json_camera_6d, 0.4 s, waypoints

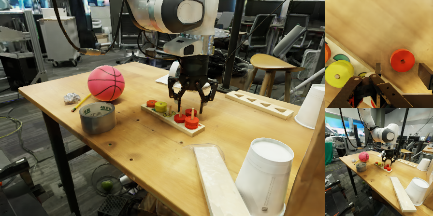R 82 4 637, -3 90 44, 99 8 -9, 56. Camera 305, 2 -90 -44
{"arm": {"position": [0.082, 0.004, 0.637], "rotation": [0.116, -0.435, 0.893, 0.993, 0.078, -0.091], "gripper": 0.056}}

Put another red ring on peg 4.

{"arm": {"position": [0.087, 0.006, 0.648], "rotation": [0.135, -0.430, 0.893, 0.991, 0.078, -0.112], "gripper": 0.056}}
